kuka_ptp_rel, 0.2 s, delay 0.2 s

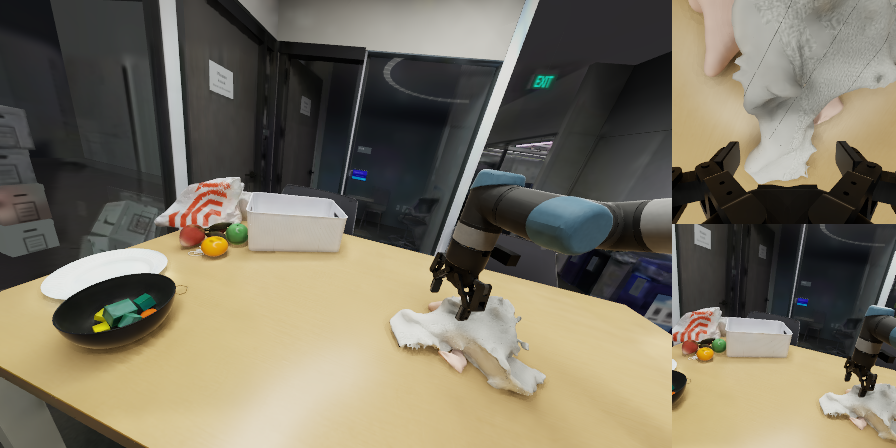R joints -177 -74 96 -112 -90 88, 573 165 121, 0 1 -100, -100 -9 0, 85. Camera 202 514 418, 93 -15 -34, -9 -98 16

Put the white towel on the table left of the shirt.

PTP_REL {A1 0.00, A2 -0.03, A3 0.05, A4 -0.08, A5 0.00, A6 0.16}
